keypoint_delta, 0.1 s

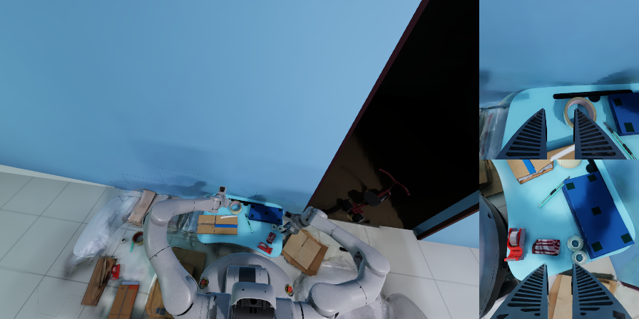R 314 1274 510, -26 95 14, 47 0 88, 41. L -78 1226 711, 14 82 56, 97 0 -25, 47. Camera 1408, 1 75 66, 100 -2 0

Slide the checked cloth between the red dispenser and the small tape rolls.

R502499499498499496502499504 L500500500504500499495500501
